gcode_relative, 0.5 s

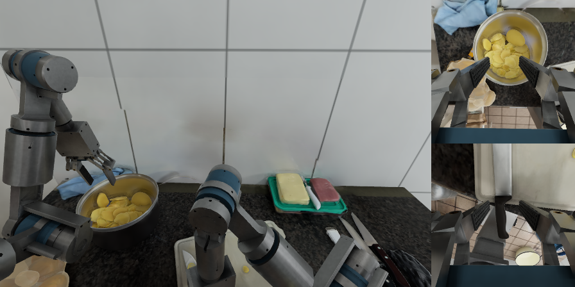R 245 9 48, 1 0 -100, 33 -94 0, 60. L 529 339 233, 25 0 -97, -1 -100 0, 60. Base. Camera 43 4 640, 87 -2 -50, -2 -100 0

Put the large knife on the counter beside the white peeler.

T1 G91 G1 X-1.3 Y2.5 Z-10.3 A0.4 B0.2 C0.9 S62.0
T2 G91 G1 X0.0 Y0.0 Z0.0 A0.0 B0.0 C0.0 S59.4
